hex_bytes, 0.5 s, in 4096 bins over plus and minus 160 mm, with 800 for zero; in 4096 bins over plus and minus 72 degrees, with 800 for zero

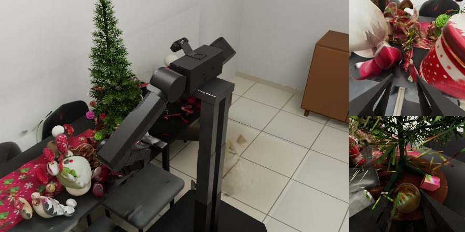R -250 1271 1798, -83 35 -43, -46 0 89, 53. L -277 1212 1325, -73 58 37, 44 -2 90, 50. Base. Camera 2069, 0 56 83, 100 0 0

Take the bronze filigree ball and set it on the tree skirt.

8037FF86F7F68017FA85577B7C28538327FA7FA8118008007FC
